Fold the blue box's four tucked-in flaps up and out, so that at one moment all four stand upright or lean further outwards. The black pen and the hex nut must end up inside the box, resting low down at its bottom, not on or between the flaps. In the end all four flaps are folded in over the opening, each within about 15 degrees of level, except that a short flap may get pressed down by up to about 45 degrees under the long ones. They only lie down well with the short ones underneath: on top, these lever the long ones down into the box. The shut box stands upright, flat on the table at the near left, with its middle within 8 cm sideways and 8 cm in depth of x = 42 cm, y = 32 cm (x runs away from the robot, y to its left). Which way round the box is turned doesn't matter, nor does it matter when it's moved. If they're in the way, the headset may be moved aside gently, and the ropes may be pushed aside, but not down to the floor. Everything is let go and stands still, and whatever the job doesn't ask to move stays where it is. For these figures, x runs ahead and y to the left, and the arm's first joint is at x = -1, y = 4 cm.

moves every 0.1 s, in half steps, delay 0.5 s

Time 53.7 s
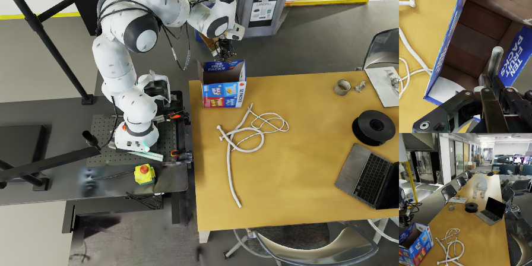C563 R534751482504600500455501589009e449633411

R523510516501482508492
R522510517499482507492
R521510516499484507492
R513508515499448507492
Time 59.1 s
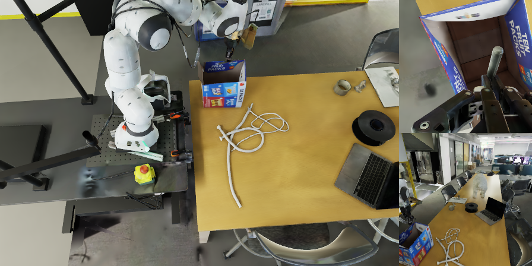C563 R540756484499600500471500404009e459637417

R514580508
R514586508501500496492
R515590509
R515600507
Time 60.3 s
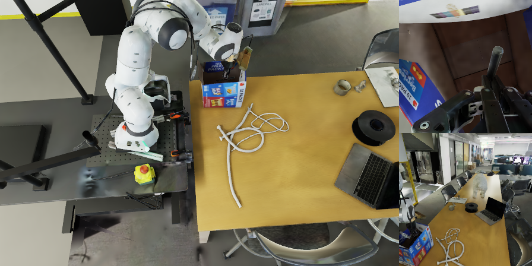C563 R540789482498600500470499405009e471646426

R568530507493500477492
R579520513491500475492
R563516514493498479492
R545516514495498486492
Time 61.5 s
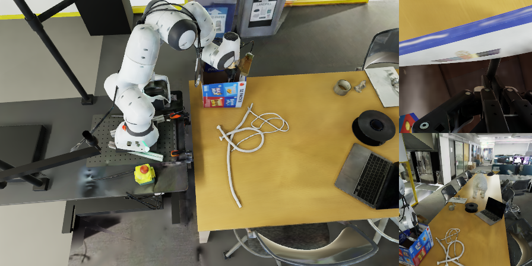C563 R549801482512599496469500405009e477655434

R445458495501498508492
R452444496499498507492
R461426498499498502492
R466412499498498496492
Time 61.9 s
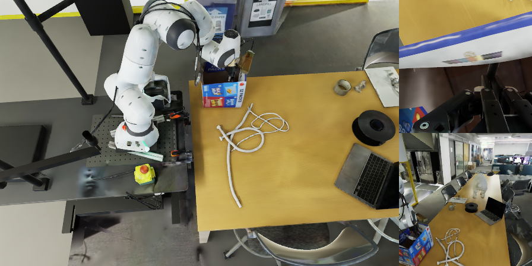C563 R549798483512599497469501405009e476653433

R477406497495498486492
R488404496493498479492
R509412492489494471492
R528422487489490469492
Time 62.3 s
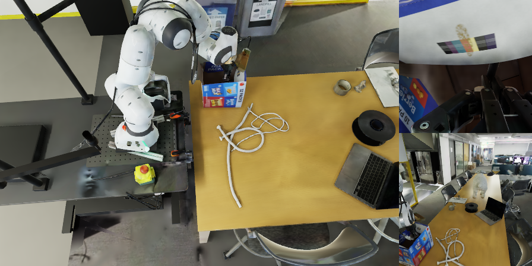C563 R542792483508600498469500405009e472648429

R546432483488488470492
R561440484490488474492
R569448486494488482492
R576452491494490488492
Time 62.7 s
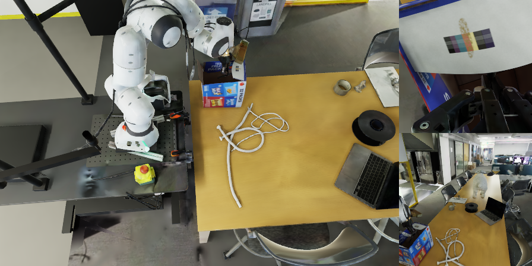C563 R540779484514599497471501404009e465642424

R581460494495490496492
R584468497496490502492
R581484500498492509492
R578500505500494513492
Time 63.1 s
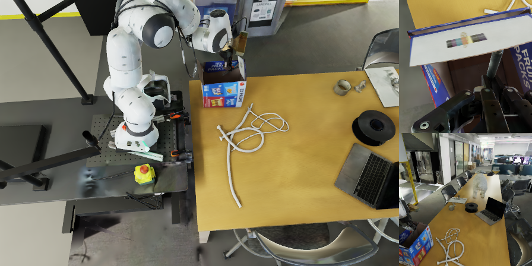C563 R546769482526596495476501403009e460639420

R557512511500496510492
R541518516498496506492
R496500522501496518492
R458478525504496531492
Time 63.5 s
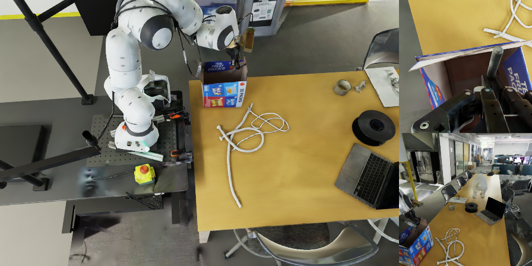C563 R555762480528596495480501402009e460638419

R436454526506496541492
R429436523507496543492
R451448515505496529492
R477468510503496515492
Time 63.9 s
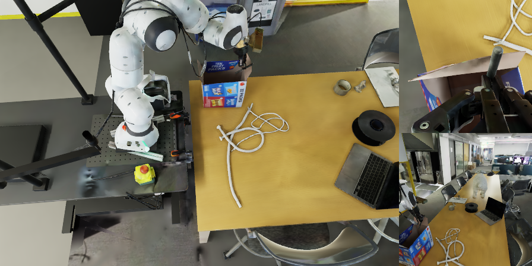C563 R561762478523597496480501402009e463639419

R495490506502496507492
R502502504
R505506504
R506506505
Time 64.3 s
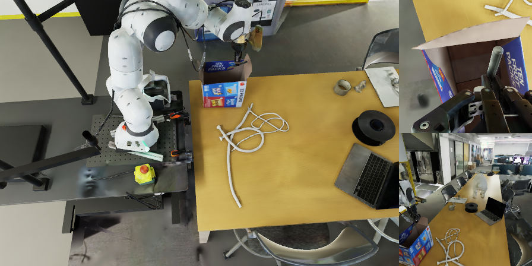C563 R551756481505600499480500402009e462639418

R505504506
R507504508
R508504506
R506504505
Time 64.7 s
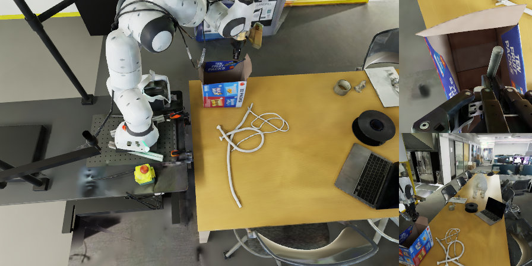C563 R549753481501600500481501402009e461638416

R505502504
hold
hold
hold
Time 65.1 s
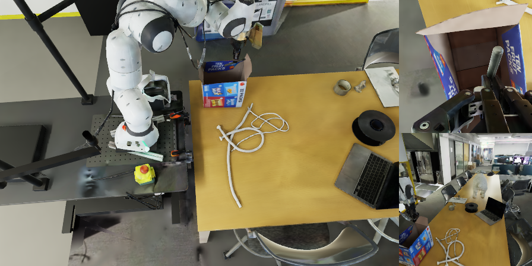C563 R549753482500600501482501402009e461638416

hold
hold
R491486498498516499492
R487474497498532499492
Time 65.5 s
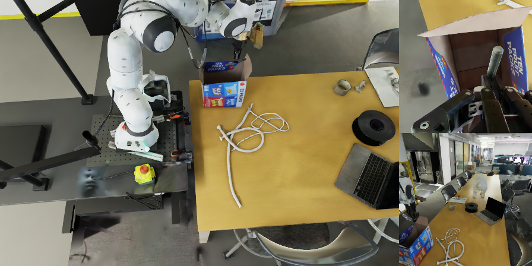C563 R550754482500600501482501402009e462638417

R478472498498546499492
R471472498498552499492
R461482498498554499492
R457494497498556499492
R454506494498554499492
R453510492500548497492
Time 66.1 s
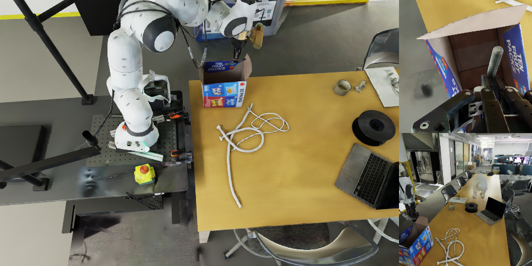C563 R549753482499600500474500403009e462638417

R459510491500542497492
R471506492501530496492
R477504494502528494492
R479504494503530492492
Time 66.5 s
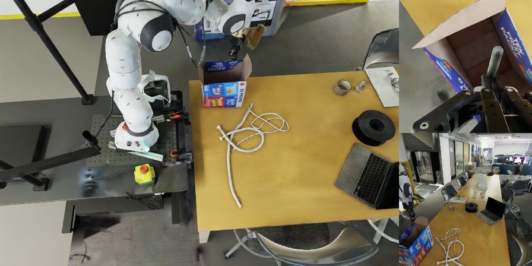C563 R546751483499600500451499413009e460637416

R477506494503532492492
R477508494503532492492
R480504497503550492492
R485500496503570492492
